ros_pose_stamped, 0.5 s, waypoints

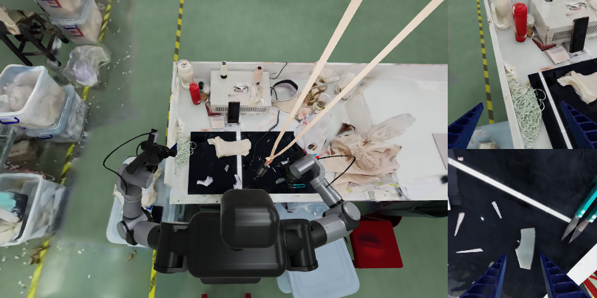R 294 -316 19, -1 5 -100, -89 -45 -1, 46. L 439 323 280, 78 -21 -59, -25 -97 1, 103. Camera 65 49 1215, 34 -2 -94, -1 -100 1
right_pose: {position: {x: 0.2940, y: -0.3163, z: 0.0189}, orientation: {x: -0.852, y: 0.523, z: 0.018, w: 0.019}}
right_gripper: {position: 0.0458}
left_pose: {position: {x: 0.4395, y: 0.3225, z: 0.2800}, orientation: {x: 0.886, y: -0.110, z: 0.447, w: 0.063}}
left_gripper: {position: 0.1034}

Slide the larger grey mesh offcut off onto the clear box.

right_pose: {position: {x: 0.2932, y: -0.3158, z: 0.0115}, orientation: {x: -0.852, y: 0.523, z: 0.020, w: 0.019}}
right_gripper: {position: 0.0460}
